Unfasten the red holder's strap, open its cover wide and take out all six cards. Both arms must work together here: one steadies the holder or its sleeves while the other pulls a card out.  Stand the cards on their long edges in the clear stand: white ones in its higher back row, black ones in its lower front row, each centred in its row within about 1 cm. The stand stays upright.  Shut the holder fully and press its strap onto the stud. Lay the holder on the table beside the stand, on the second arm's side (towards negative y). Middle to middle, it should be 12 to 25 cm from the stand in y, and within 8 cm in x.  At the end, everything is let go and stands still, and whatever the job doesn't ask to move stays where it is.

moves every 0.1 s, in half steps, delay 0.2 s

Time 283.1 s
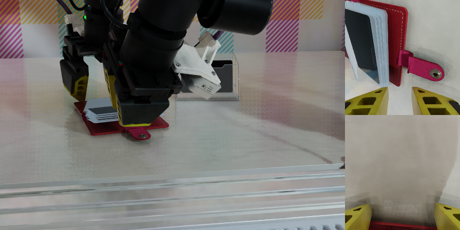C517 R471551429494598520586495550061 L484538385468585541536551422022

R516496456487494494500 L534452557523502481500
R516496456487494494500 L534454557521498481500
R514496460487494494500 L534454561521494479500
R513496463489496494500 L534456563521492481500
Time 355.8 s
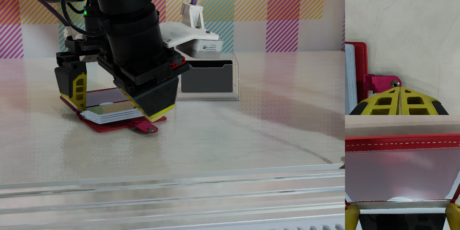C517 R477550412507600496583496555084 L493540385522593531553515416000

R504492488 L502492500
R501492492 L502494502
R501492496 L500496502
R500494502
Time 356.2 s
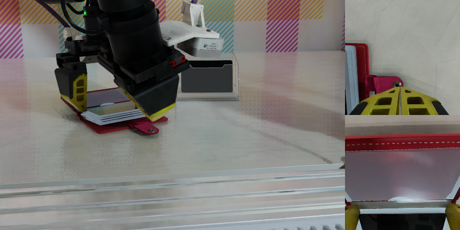C517 R478550410509599495583495556084 L494539385523593530552515416000

R497494506
R497494506
R497494506
R497494506
R497494506
R497494506
R497494506
R497496506
R495496505
R495498505
R495498505
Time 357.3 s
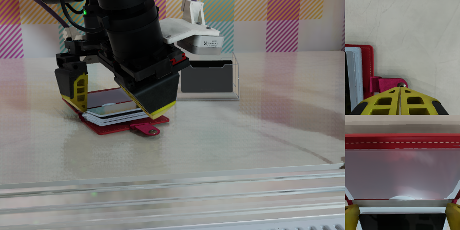C517 R478549409510599495583495556084 L494539385523592530552515416000

R495498503
R495498503 L495506509
R495498503 L489512521
R495498503 L489518523
R495498503 L491526521
R496498501 L497532510
R496498501 L498538502498504502500
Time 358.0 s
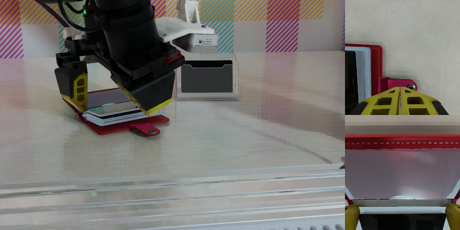C517 R478549409510599495583495556084 L492539388523592532554515417000

R496498501 L496542497495504503500
R495498503 L496544497495504503500
R495498503 L489550492493502507500
R496498501 L486552488493502507500
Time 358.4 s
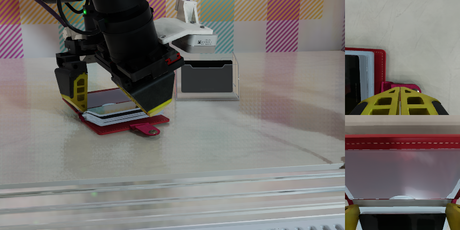C517 R478549409510599495583495556084 L493540389525591533553515417000

R496498501 L484548488493502509500
R496498501 L484546486493502509500
R495498503 L486544486493500507500
R496500501 L484546486493500509500
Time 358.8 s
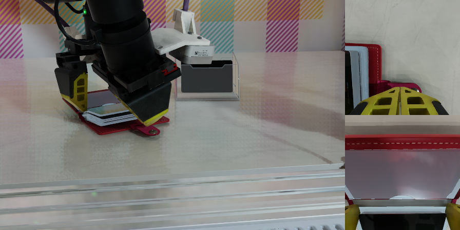C517 R478549409509599495583495556084 L491542388523592532553515416000

R496498501 L484546484493500509500
R496500501 L482546483492500511500
R497500504 L482546485492500511500
R497500504 L482544485492500511500
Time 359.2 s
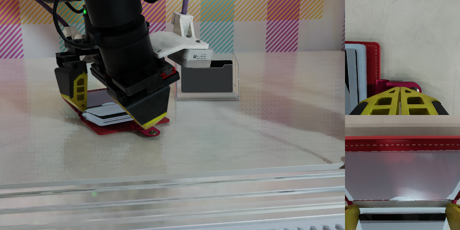C517 R478549409509599495583495556084 L491543387524592532553515416000

L482544485492500511500
L482544485492500511500
L482544485492500511500
L482544485492500511500
L482542485492500511500
L482544485492500511500
R497500506 L482544485492500511500
R495496509502502502500 L482542485492500511500
R492496515 L482542485492500511500
R489500519 L480542485490500511500
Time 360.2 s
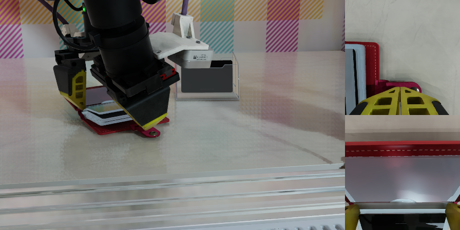C517 R477548410508600496583496556084 L491544387524592532553515416000

R486504524504502501500 L480542485490500511500
R490518525 L480542485492500511500
R488532527504502499500 L480542483490500511500
R483536534506502501500 L480542483490500511500
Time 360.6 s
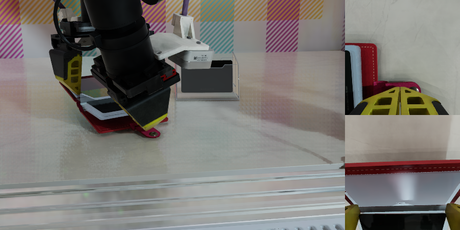C517 R476543412506600497583496556084 L491544388524592532553516417000

R480532542510502503500 L480542483490500511500
R475532549511502506500 L480542483490500511500
R475530547511502506500 L480542483490500511500
R475526549513504508500 L480542483490500511500
